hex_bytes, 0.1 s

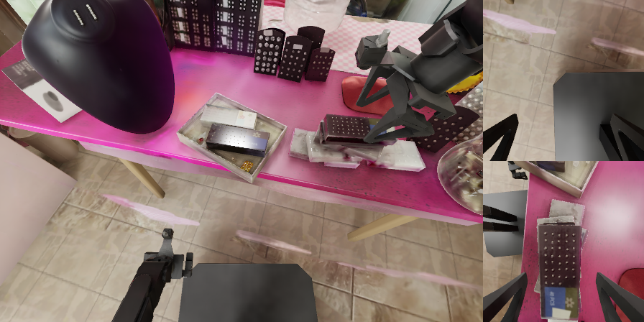R 208 273 236, -34 94 4, 11 -1 99, 75. L -224 780 67, 0 96 27, 100 0 -1, 99. Base. Camera 381, 0 87 50, 100 0 0

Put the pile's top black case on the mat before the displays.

7F07FC8268008008003E180080080080080080001B800800800
